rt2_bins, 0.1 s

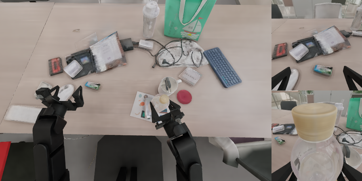R 387 -151 197, 90 37 -24, 37 -93 -2, 61. L 444 234 180, 94 0 -35, 0 -100 1, 99. Camera 304 -64 625, 29 1 -96, 1 -100 -1

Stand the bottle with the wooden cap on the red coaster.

0 127 123 127 127 129 125 127 128 128 128 128 128 128 2
